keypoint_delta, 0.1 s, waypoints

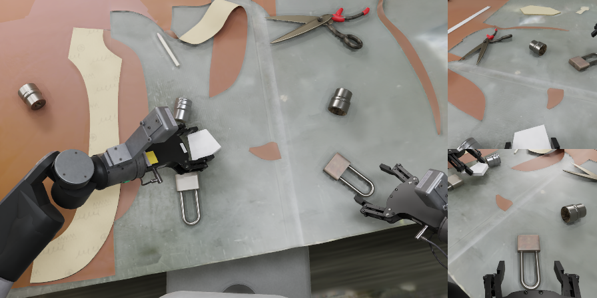R 256 794 122, -61 59 53, 66 0 75, 70. L -71 818 207, 71 61 36, 46 -2 -89, 59. Camera 867, -3 97 24, 100 3 0

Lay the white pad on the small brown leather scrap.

R500499501500501499500501499 L555495503482516475516514458
